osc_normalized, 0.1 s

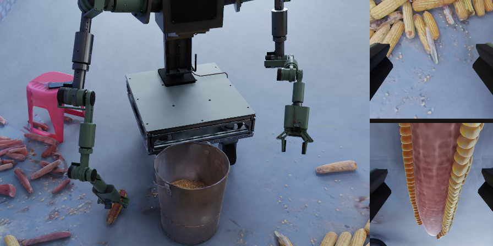R 357 -439 22, -31 27 -91, -45 -89 -11, 74. L 605 286 365, 61 -30 -73, -42 -91 3, 69. Base. Camera 1710 -508 1392, -79 23 -56, 28 96 0

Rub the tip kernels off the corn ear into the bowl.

[0.055, -0.021, 0.012, -0.004, -0.015, 0.001, 0.12, 0.003, 0.000, -0.001, 0.000, 0.000, 0.000, -0.83, 0.001, 0.000, 0.001]
